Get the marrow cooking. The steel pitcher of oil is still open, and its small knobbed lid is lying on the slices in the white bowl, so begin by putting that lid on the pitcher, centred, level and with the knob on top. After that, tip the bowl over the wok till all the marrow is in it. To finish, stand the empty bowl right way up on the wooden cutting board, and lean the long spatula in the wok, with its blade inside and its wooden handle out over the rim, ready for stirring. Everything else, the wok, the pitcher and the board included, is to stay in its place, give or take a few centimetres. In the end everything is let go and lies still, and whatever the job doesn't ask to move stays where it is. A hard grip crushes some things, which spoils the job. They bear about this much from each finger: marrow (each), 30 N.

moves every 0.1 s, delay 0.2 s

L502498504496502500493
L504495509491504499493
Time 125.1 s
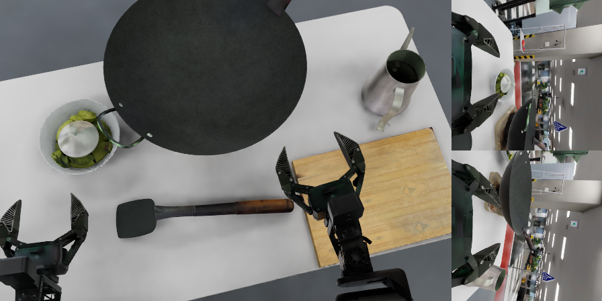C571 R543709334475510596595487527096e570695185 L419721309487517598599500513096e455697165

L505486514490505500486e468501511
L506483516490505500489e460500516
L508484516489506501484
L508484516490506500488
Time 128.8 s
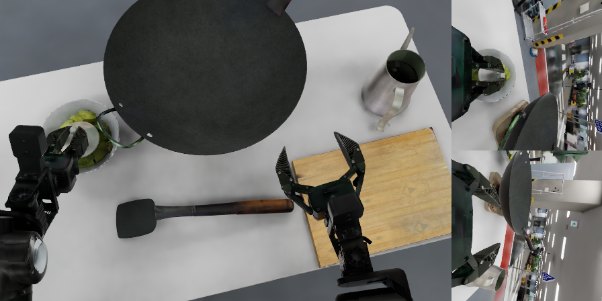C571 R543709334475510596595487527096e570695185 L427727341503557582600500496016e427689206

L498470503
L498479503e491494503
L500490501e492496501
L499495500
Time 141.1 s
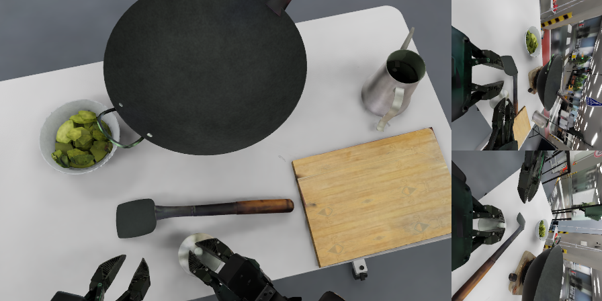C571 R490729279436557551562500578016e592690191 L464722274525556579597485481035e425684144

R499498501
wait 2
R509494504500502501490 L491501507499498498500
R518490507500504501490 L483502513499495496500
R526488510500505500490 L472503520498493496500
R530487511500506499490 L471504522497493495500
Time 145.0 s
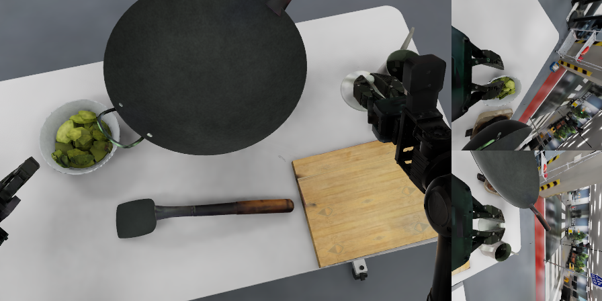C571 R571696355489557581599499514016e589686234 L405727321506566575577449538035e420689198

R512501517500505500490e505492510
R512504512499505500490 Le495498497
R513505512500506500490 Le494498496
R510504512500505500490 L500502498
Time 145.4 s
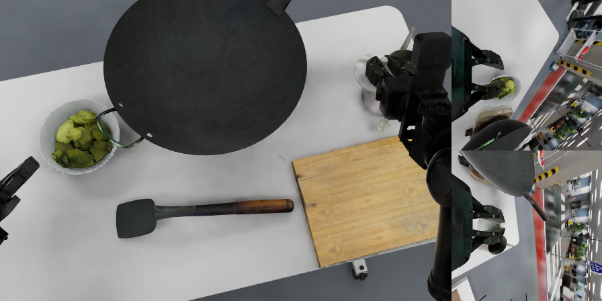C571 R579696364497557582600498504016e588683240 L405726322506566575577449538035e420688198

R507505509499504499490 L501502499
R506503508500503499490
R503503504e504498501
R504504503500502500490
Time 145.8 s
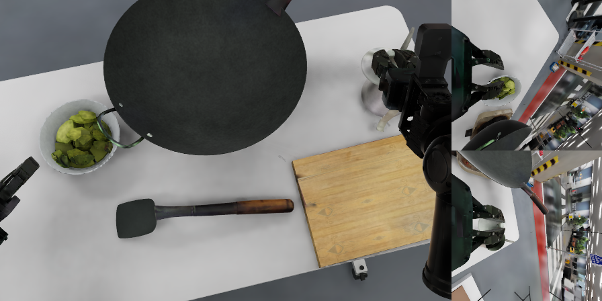C571 R582697369503557582600498498016e586682243 L405727321506566575577450538035e419688197

R507505503500503500490
R507507503499503500490
R505506504499503500490
R504503504
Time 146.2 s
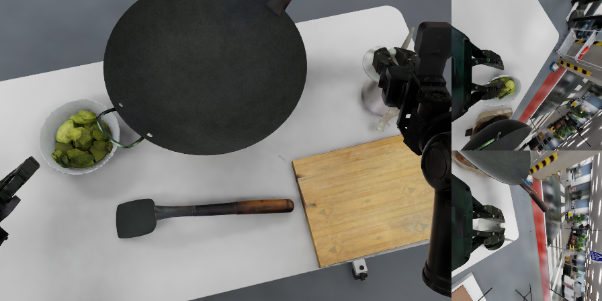C571 R584699370505557582600498495016e587682243 L406727322506566575577449538035e419688197

R501502502e504499499
Re505499499
R503501500
R504501499
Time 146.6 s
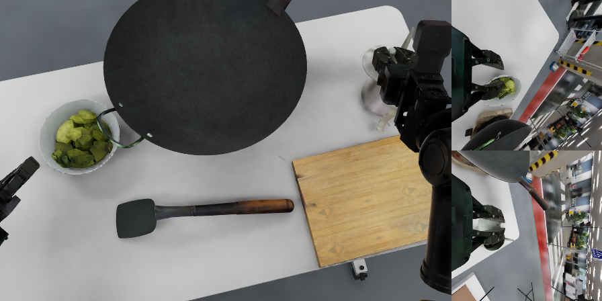C571 R584700371507558581600499493016e586682244 L406727322506566575577449538035e418688197

R503501499
R502501500
hold
hold
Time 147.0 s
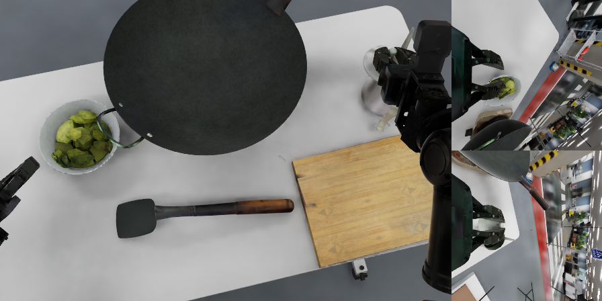C571 R585700371507558581600498492016e587681244 L405727321506566575577449538035e418688197

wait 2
R510502503
R521505505
R526508506501500501490
R524508505
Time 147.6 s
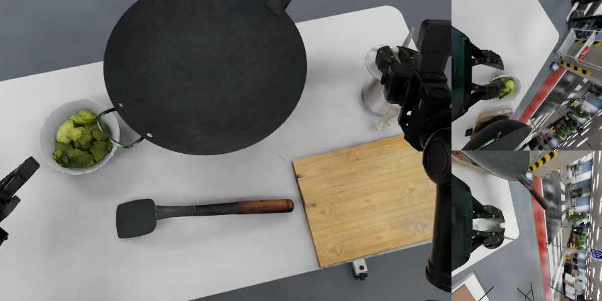C571 R587700372507557582600499493016e588681244 L405727321506566575577449538035e418688197

R520508503
R515505503
R510507501
R507508500
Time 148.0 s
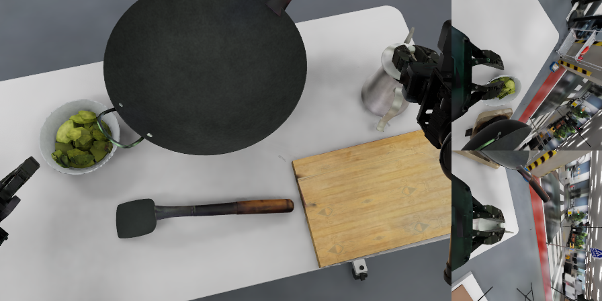C571 R595703374506557582600500493016e593679243 L405727321506566575577449538035e418688197

R504509500
R504508501
R503506500
R502506500
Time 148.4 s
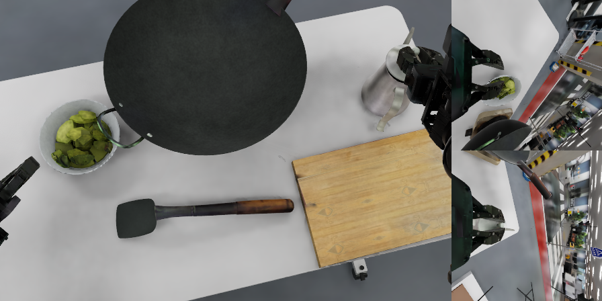C571 R598705375506557582600500493016e594679242 L405727321506566575577449538035e418688197

R500507500
R500507499
R500505499
R499502500
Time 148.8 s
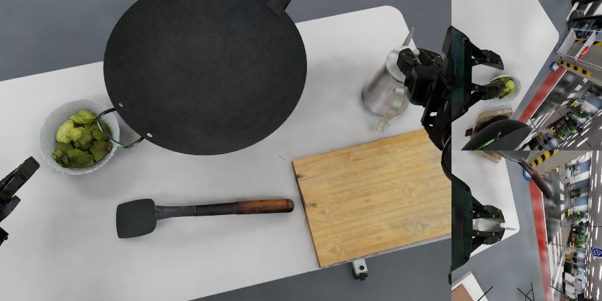C571 R599707375506557582600499493016e595679242 L405727321506566575577449538035e418688197

hold
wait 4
R499500499500500501520
R499500499500500501520
R499499499500500500517
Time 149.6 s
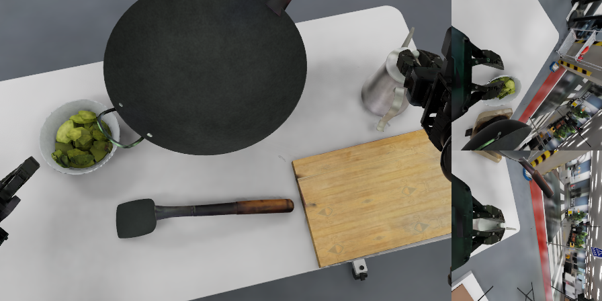C571 R599708375506557582600499493017e595679242 L405727321506566575577449538035e418688197

R500499499500500500508
R499492493
R499485487
R499478480502497501506
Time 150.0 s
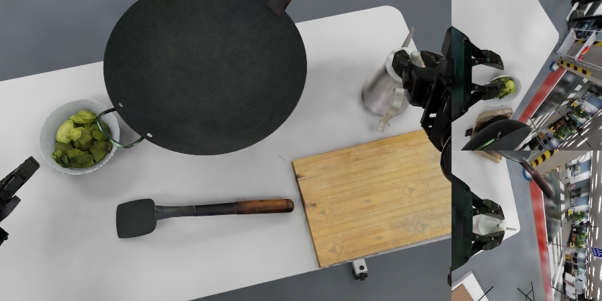C571 R598708374506557582600499493035e595679241 L405727321506566575577449538035e418688197

R499478474504494501506
R503483476504494499512
R503488482503495499509
R501492487502496500506
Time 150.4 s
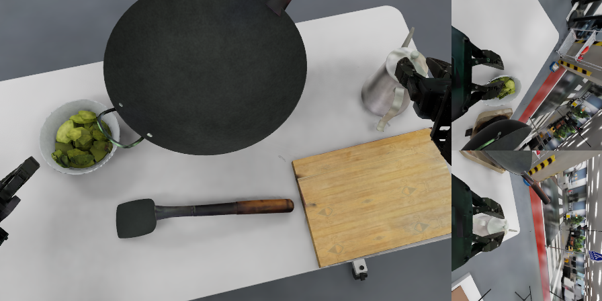C571 R597701366501555584600501498040e598681235 L405727321506566575577449538035e418688197

R502493489502497500500
R502493491
R502495495501499499500
R501495496501498500500
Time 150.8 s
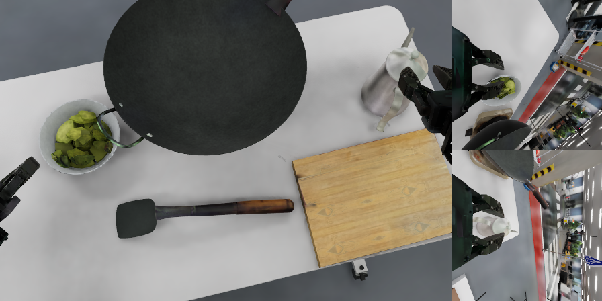C571 R597698360496553585600501504047e602682229 L405727321506566575577449538035e418688197

R501495494501498500500
R502494493502498500500
R500494493502498500500
R501497496
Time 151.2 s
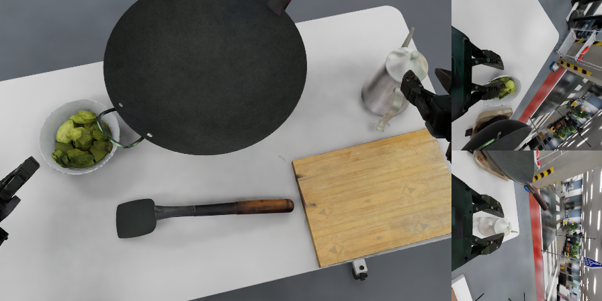C571 R597697358494552585600501506047e603682226 L405727321506566575577449538035e418688197

R501497499
R501498500
R501498500
R501498500
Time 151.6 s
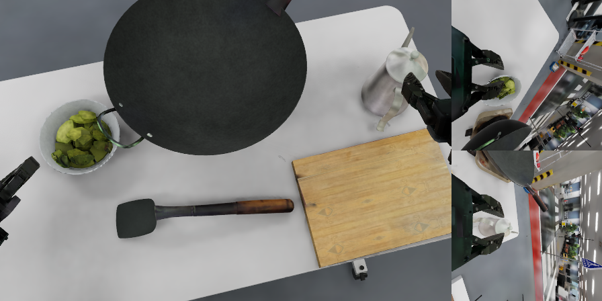C571 R597696357493551586600500507047e604682224 L405727321506566575577449538035e418688197

R501498500
R501498500
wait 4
L502505506
L503511512
L506515518500500500495
L507517521500500499495
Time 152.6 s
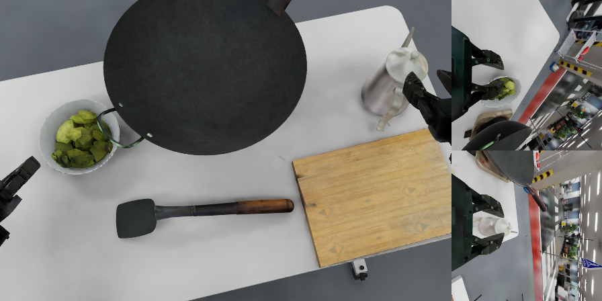C571 R597696357493551586600500508047e604682224 L405729323506566575577450539035e419688198

L509519521500500499494
L507520520
L508517517
L506513513
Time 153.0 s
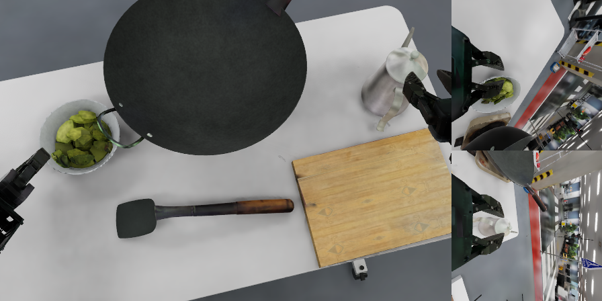C571 R597696357493551586600500508047e604682224 L407737330506566575577449539030e420687203

L504508511
L503506508
L503501505501501500471
L502499503501501500471
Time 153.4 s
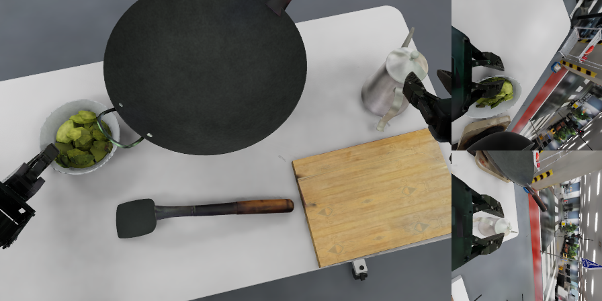C571 R597696357493551586600500508047e604682224 L409742335506566574577449539029e421686207

L501499502500500500481
L501500500500500500493
L500500500500500500493e496498499
L500500500500500500493
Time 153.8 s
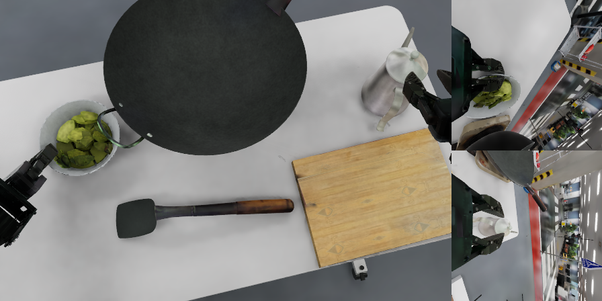C571 R597696357493551586600500508047e604682224 L409742336506566575577449538007e421685208

L496492497
L491483495
L484470493
L480459494
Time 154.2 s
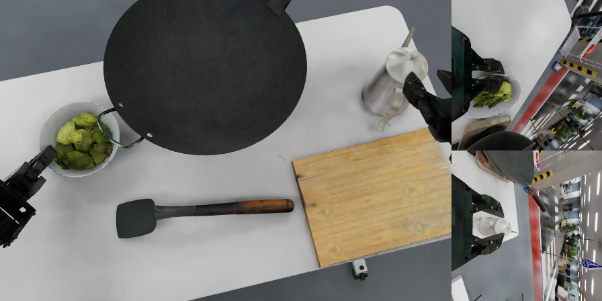C571 R597696357493551586600500508047e604682224 L409742334506567574577450539007e420685207

L484463498503500500493
L489474500
L496483503
L498486505503499499493
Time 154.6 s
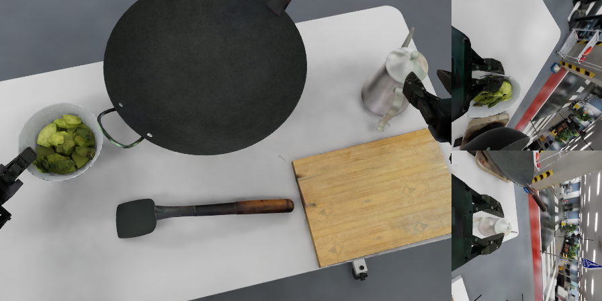C571 R597696357493551586600500508047e604682224 L403733330506568573577451540007e416684205

L500488505
L501490505
L502491505
L501491505
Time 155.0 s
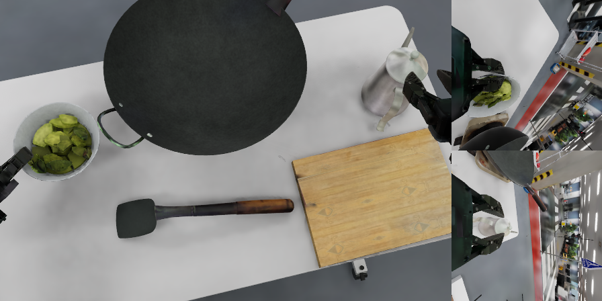C571 R597696357493551586600500508047e604682224 L401731329506568573577451540007e416684205

L501493504
L500495503
L500496502
L500498501
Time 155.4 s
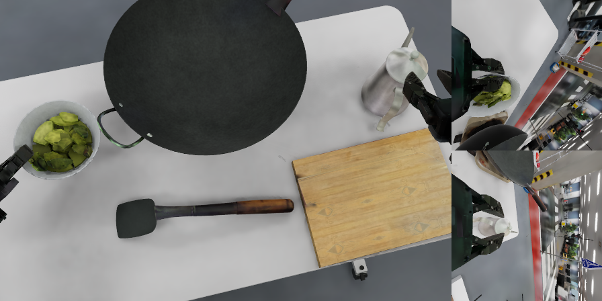C571 R597696357493551586600500508047e604682224 L402730330506567574577449539007e416684205

hold
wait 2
L497490501
L494480501500501501493
L485462506500502502493
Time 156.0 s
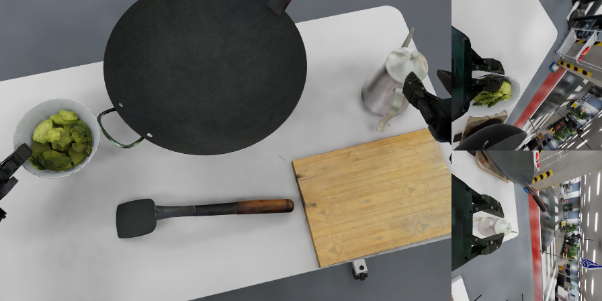C571 R597696357493551586600500508047e604682224 L402729331506567574577449539007e415683206

L479452509500502502493
L484444515500502503493
L493445517499502504493
L511446520500504504493
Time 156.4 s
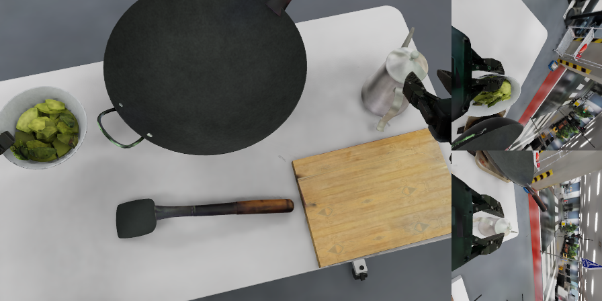C571 R597696357493551586600500508047e604682224 L397714333507568573579452537007e411677211

L522449520499504504493
L531459517499505504493
L533466514499505504493e505485520
L532476509498504504493e502488513
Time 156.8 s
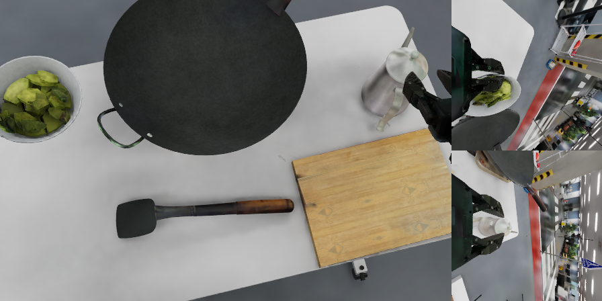C571 R597696357493551586600500508047e604682224 L402694339506570572584458534007e411669223

L530483507498504504493
L529488505498504505493
L534488505498504504493
L535489504498504505493e502493507
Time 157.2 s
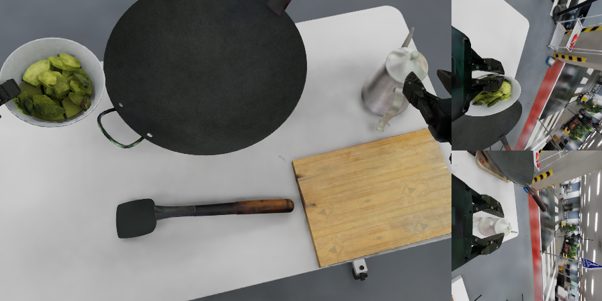C571 R597696357493551586600500508047e604682224 L414684343505572570588464530007e414664230

L536491504499505505493e498492505
L532498502497506508493
L533501502497506508493
L536501507497509509493
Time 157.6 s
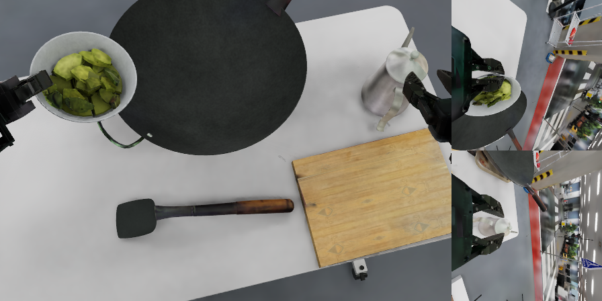C571 R597696357493551586600500508047e604682224 L428680344505573568592471525007e416661234

L533503510496510511493e502476516
L523501516497511512493e496467516
L513501519499513514493
L507501520500513515493
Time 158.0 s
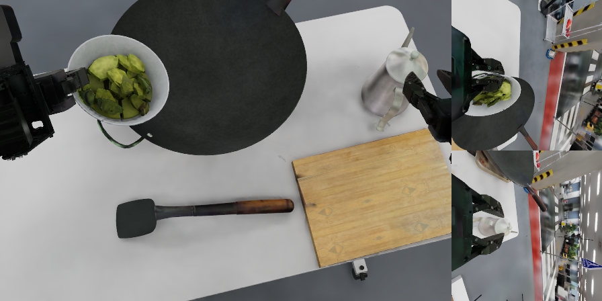C571 R597696357493551586600500508047e604682224 L443680347504577564598483513007e420655239

L511500520501514514493
L513499520501514513493e504466513
L510499520501514514493e506465512
L506499520502513515493
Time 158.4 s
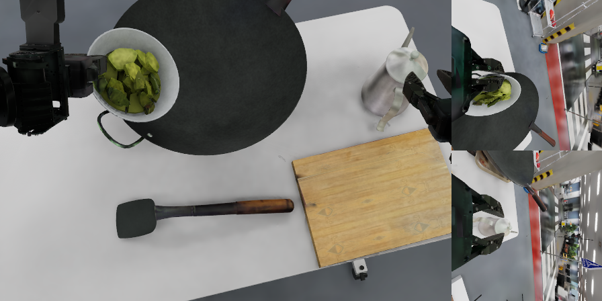C571 R597696357493551586600500508047e604682224 L449681355504577564600501492007e421642246

L507499519503512515493
L512499516503512514493
L511498514504512513493
L509498513505511513493
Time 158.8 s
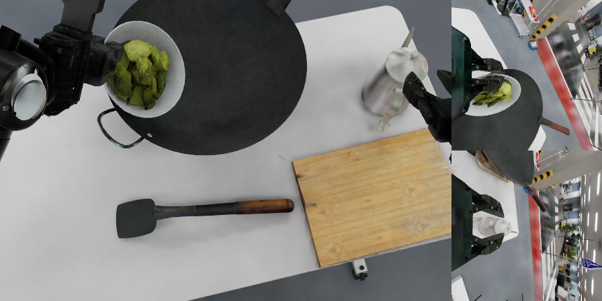C571 R597696357493551586600500508047e604682224 L455681363504575566594519472007e425632249

L510498511505511513493
L513498509505511512493
L514497508506510511493
L513497507507510511493
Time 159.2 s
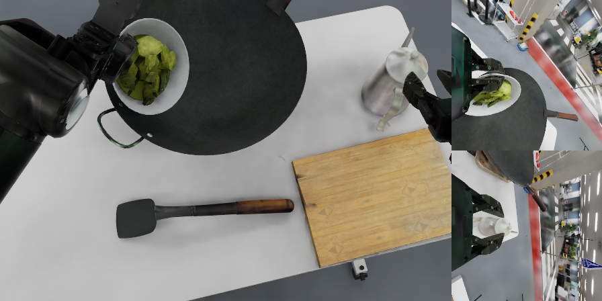C571 R597696357493551586600500508047e604682224 L461681367504572569583536458007e427629251

L514496505508510512493
L513496504508509512493
L514496504508509512493
L515494502510509512493
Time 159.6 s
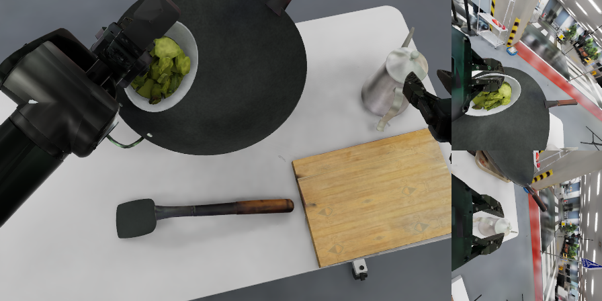C571 R597696357493551586600500508047e604682224 L468680369505566575570552450007e427629251

L516493501510508512493
L516494499511507511493
L517494497512507511493
L518496494511506511493
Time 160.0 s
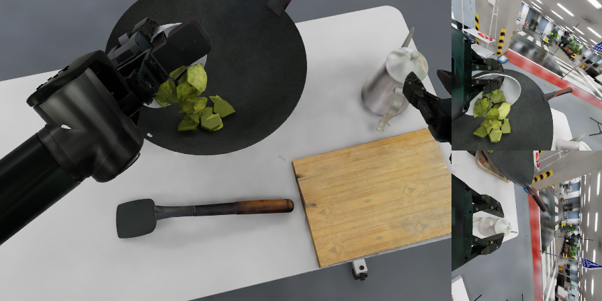C571 R597696357493551586600500508047e604682224 L476679369506557582554568449007e426629250

L517498493511505511493
L516496491512505511493
L516497489512505510493
L509499493508503507493
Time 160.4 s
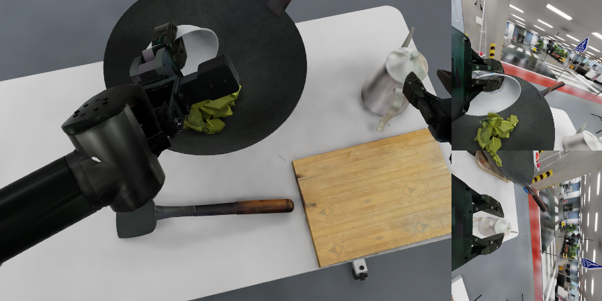C571 R597696357493551586600500508047e604682224 L484676366507543590538582457007e426631250

L504500494506501506493
L502496495508500506493
L506497494507501505493
L506499495506501504493
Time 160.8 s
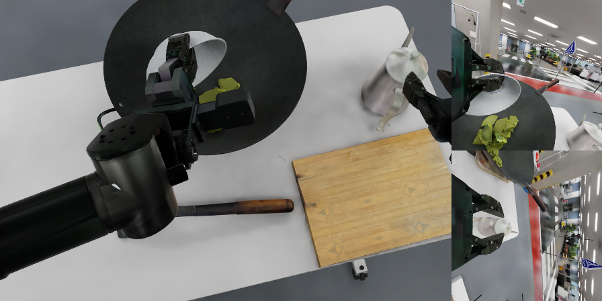C571 R597696357493551586600500508047e604682224 L489676362508534594528589465007e426633250

L503497497505501504493
L502498497504500504493
L502496498505500504493
L503495498506501503493
